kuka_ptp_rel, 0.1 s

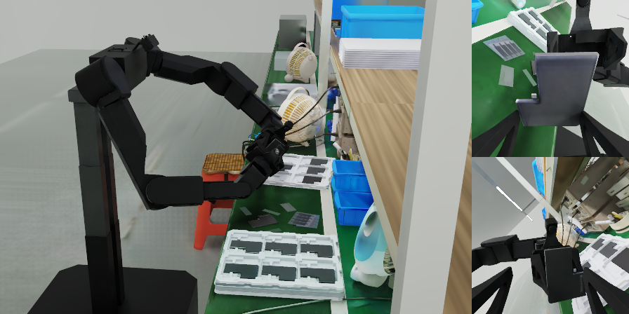R joints -29 14 33 -65 -91 44 31, 497 8 190, 30 92 25, 71 -3 -71, 77. L joints 69 -32 -107 54 110 -59 -19, 491 85 138, -1 -95 -31, -77 -19 61, 65. Camera 579 -1760 805, -11 93 -34, 99 11 0

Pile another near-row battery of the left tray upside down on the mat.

R: PTP_REL {A1 -0.10, A2 -0.53, A3 -0.03, A4 1.18, A5 -0.79, A6 1.40, A7 -0.04}
R: GRIP(77.1)
L: PTP_REL {A1 -0.63, A2 0.25, A3 0.31, A4 0.85, A5 0.89, A6 0.76, A7 0.73}
L: GRIP(51.7)
